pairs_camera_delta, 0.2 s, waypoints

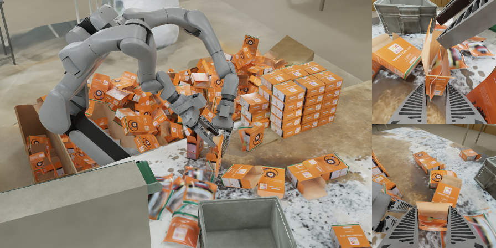R 117 60 1850, 67 68 29, -20 55 -81, 72. L 135 128 1960, -22 95 -21, -97 -20 12, 48. Camera 1270, 0 -83 -56

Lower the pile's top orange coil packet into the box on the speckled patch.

R: position x=+0 y=-2 z=+0 rotation rx=+0.1 ry=+0.1 rz=-0.1 grip=-1 | L: position x=-1 y=+0 z=+0 rotation rx=-0.1 ry=+0.9 rz=-1.3 grip=-1
